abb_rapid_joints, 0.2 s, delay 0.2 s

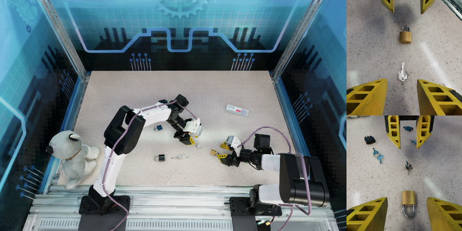R joints -7 78 13 8 -59 -52, 225 -187 53, 37 82 -44, 91 -42 -2, 45. L joints -38 128 91 -39 45 70, 287 -69 52, -31 -65 -69, -91 42 2, 35. Camera -166 19 938, 55 1 -83, 1 -100 -1
T_ROB_R: MoveAbsJ [-7.0,78.4,13.1,7.7,-58.6,-52.3], vmax, fine, tool0;
T_ROB_R: g_MoveTo 44.6;
T_ROB_L: MoveAbsJ [-37.7,127.7,90.8,-39.4,45.3,69.7], vmax, fine, tool0;
T_ROB_L: g_MoveTo 34.7;

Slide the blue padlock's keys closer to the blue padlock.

T_ROB_R: MoveAbsJ [-7.2,78.4,13.5,7.3,-59.1,-52.5], vmax, fine, tool0;
T_ROB_R: g_MoveTo 44.8;
T_ROB_L: MoveAbsJ [-37.6,128.0,90.7,-39.1,46.6,70.0], vmax, fine, tool0;
